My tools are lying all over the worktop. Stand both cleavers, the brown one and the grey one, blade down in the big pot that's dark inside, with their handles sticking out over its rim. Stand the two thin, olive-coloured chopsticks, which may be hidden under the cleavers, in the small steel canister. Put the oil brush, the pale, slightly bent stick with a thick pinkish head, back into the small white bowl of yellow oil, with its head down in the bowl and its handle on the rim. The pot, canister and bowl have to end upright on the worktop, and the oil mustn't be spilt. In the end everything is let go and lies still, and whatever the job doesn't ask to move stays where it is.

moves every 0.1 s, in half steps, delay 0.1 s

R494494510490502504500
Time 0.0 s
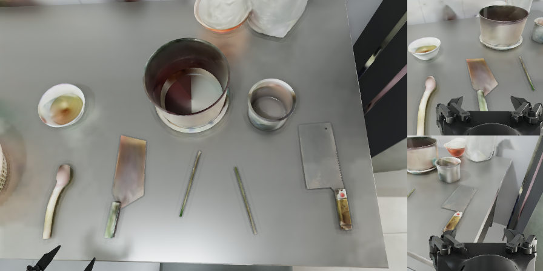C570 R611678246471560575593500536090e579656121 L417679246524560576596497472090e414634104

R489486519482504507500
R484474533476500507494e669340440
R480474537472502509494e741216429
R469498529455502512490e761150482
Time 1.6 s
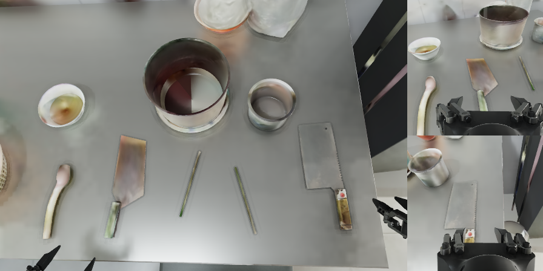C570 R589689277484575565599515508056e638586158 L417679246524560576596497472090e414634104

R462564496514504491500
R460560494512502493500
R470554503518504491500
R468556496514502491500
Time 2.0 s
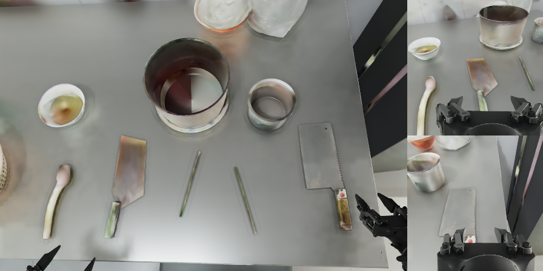C570 R584699279492566575600507505056e639590169 L417679246524560576596497472090e414634104

R474542493506500496500
R478534495506500498500
R488526503510500496500
R486530497506500496500
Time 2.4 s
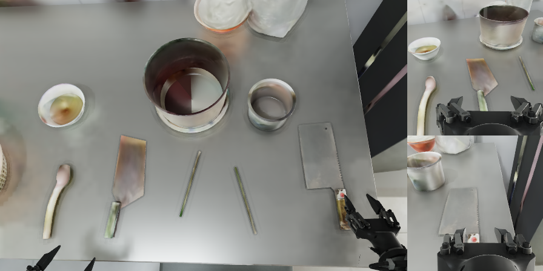C570 R582704279494561579600504504056e638594178 L417679246524560576596497472090e414634104

R488524499506500496500
R488520499504500498500
R490518498502500498500
R492514500504500498500
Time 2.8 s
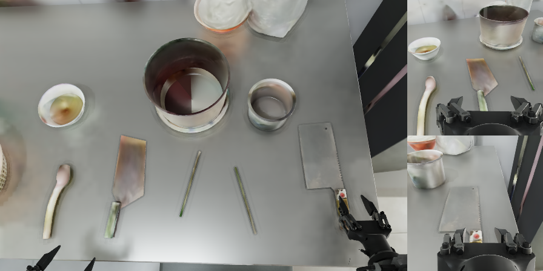C570 R580707279497558581600502503056e637598184 L417679246524560576596497472090e414634104

R492512500504500498500
R494514498504500498500
R494512498
R496510496
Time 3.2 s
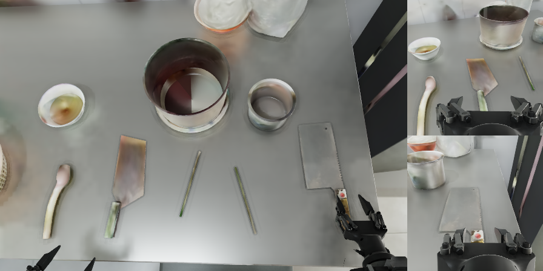C570 R579709279497556583600501503056e637600186 L417679246524560576596497472090e414634104

R498504500
hold
hold
R496518506
R495536514
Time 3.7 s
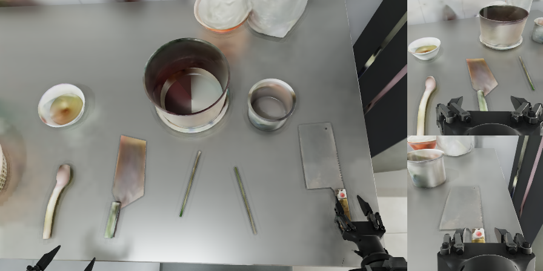C570 R579711280497556583600501503056e636602189 L417679246524560576596497472090e414634104

R495538512
R494530510
R496524508
R496520506
